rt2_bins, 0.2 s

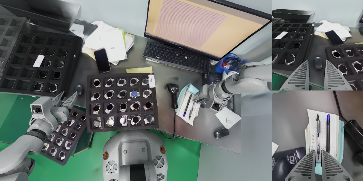R 473 -376 35, 0 0 -100, 51 86 0, 19. L 540 324 104, 76 -8 -64, -11 -99 0, 52. Base. Head -16 52. Camera 354 28 705, 29 -7 -95, -8 -100 5

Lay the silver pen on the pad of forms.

0 127 128 133 127 129 128 209 128 128 128 128 128 128 140 128 128 128 128 128
